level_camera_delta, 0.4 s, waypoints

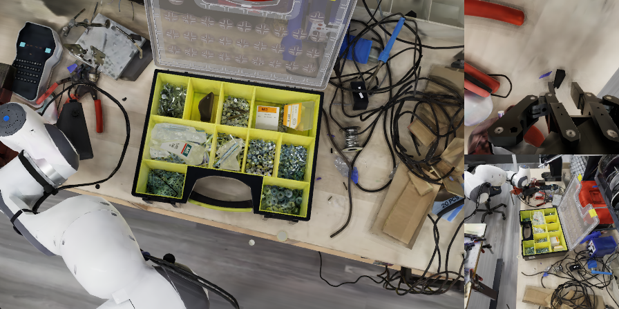R -415 1224 247, 0 100 -2, 26 -2 -97, 30. Camera 1247, 0 98 21, 100 0 0

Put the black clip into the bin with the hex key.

R499512503502499500499
